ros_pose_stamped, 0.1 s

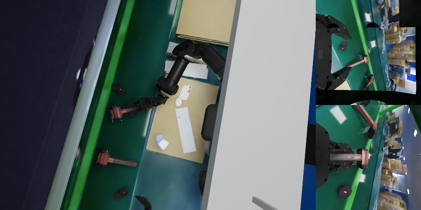R 537 -32 56, 79 44 -42, 49 -87 1, 31. L 374 454 242, 75 -31 -59, -37 -93 1, 108. Camera 297 104 1308, 4 -17 -98, -98 -22 0
right_pose: {position: {x: 0.5365, y: -0.0324, z: 0.0556}, orientation: {x: -0.815, y: -0.215, z: -0.521, w: 0.134}}
right_gripper: {position: 0.0307}
left_pose: {position: {x: 0.3741, y: 0.4543, z: 0.2417}, orientation: {x: 0.875, y: -0.166, z: 0.445, w: 0.091}}
left_gripper: {position: 0.1078}

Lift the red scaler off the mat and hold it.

right_pose: {position: {x: 0.5373, y: -0.0310, z: 0.0517}, orientation: {x: -0.815, y: -0.214, z: -0.521, w: 0.135}}
right_gripper: {position: 0.0000}
